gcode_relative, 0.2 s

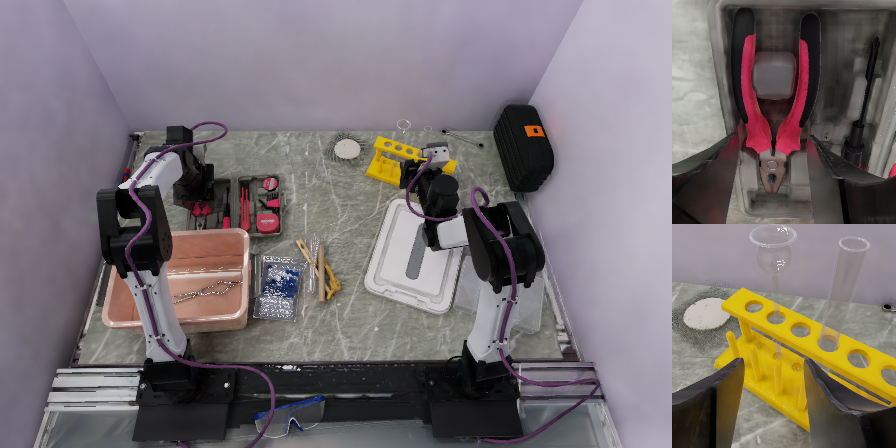R 519 -213 136, 98 18 -1, 18 -98 0, 44. L 459 342 41, 34 4 -94, 9 -100 -1, 51. Camera -166 9 965, 52 -3 -86, -2 -100 2

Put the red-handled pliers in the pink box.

T1 G91 G1 X0.0 Y0.0 Z0.0 A0.0 B0.0 C0.0 S44.7
T2 G91 G1 X0.4 Y0.0 Z-2.7 A0.0 B0.0 C0.0 S50.5
